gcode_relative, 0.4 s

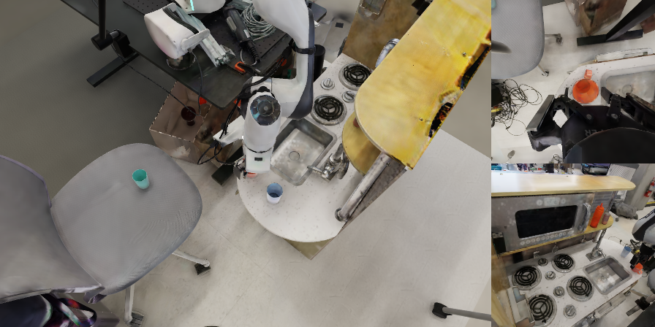R 519 -323 30, -11 1 -99, 7 100 0, 78. Camera 802 -668 934, -30 34 -89, 74 67 0

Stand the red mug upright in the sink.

G91 G1 X0.3 Y0.0 Z0.2 A0.1 B-0.1 C0.0 S34.3
